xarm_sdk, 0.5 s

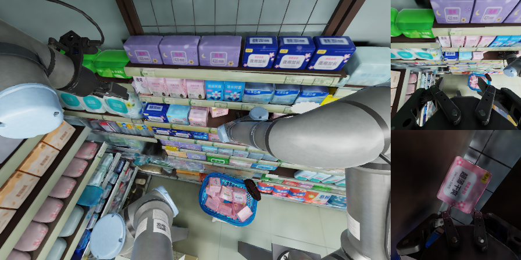R 763 -167 68, 99 -9 -12, 14 46 88, 52. L 375 360 427, 47 -1 -88, -1 -100 0, 88. Camera 73 -4 764, 52 19 -83, 20 -98 -10
right.set_servo_cartesian([762.8, -167.4, 67.7, 97.7, 27.9, 88.7])
right.set_gripper_position(508)
left.set_servo_cartesian([375.4, 359.5, 426.8, 179.8, -28.3, -0.2])
left.set_gripper_position(850)

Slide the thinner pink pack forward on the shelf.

right.set_servo_cartesian([746.5, -164.2, 67.1, 97.9, 28.0, 88.7])
right.set_gripper_position(506)
